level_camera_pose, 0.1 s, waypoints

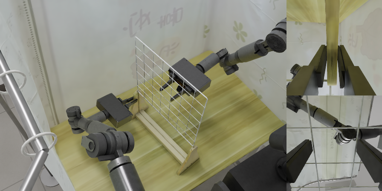R 91 993 686, -76 3 -65, 65 1 -76, 53. L -49 1212 800, 73 25 63, -65 0 76, 12. Camera 1364, 0 83 56, 100 0 0
R523748421424503435565501424053 L488803450573525563435500576012

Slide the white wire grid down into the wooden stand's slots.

R523751421423503436564500423049 L487803450572527564434499575000
